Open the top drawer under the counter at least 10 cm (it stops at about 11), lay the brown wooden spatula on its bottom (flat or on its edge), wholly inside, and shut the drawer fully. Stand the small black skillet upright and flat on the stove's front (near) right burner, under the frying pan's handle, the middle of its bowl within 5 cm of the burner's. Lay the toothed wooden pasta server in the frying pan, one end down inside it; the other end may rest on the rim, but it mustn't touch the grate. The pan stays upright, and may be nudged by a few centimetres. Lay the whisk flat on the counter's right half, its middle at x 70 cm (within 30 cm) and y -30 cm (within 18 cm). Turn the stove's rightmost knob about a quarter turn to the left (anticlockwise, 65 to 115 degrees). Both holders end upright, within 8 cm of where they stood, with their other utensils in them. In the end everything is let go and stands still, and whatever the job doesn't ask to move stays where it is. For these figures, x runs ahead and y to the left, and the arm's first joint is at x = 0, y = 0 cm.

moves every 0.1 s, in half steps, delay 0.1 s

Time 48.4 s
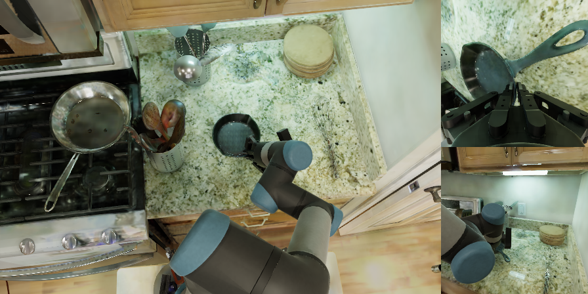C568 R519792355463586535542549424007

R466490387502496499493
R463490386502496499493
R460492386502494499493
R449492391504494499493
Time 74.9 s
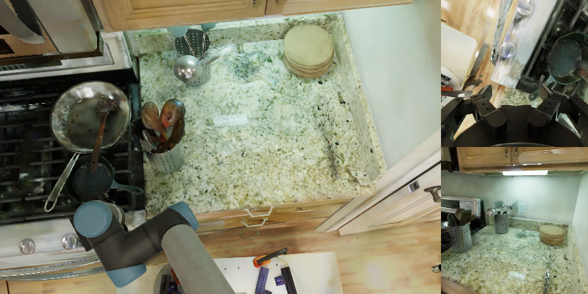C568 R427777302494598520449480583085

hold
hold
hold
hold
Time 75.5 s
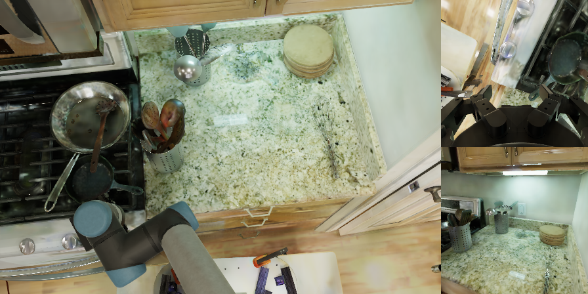C568 R427777302494598520449480583085

done
